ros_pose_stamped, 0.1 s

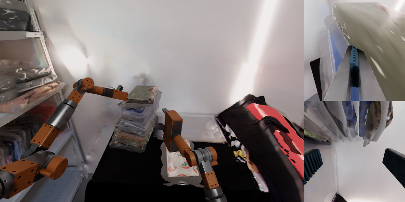R 674 -62 232, 97 23 -8, 9 -4 100, 88. L 834 143 284, 64 -61 -46, -63 -76 12, 0. Base. Camera 49 -3 632, 90 0 -43, 0 -100 0
right_pose: {position: {x: 0.6745, y: -0.0620, z: 0.2317}, orientation: {x: 0.473, y: 0.562, z: 0.544, w: 0.405}}
right_gripper: {position: 0.0876}
left_pose: {position: {x: 0.8340, y: 0.1427, z: 0.2837}, orientation: {x: 0.814, y: -0.260, z: 0.467, w: 0.226}}
left_gripper: {position: 0.0000}
base: {forward: 0.0000, left: 0.0000, turn_left: 0.000}

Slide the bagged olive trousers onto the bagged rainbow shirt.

right_pose: {position: {x: 0.6876, y: -0.0123, z: 0.2816}, orientation: {x: 0.443, y: 0.559, z: 0.556, w: 0.428}}
right_gripper: {position: 0.0878}
left_pose: {position: {x: 0.8331, y: 0.1433, z: 0.2808}, orientation: {x: 0.815, y: -0.261, z: 0.465, w: 0.226}}
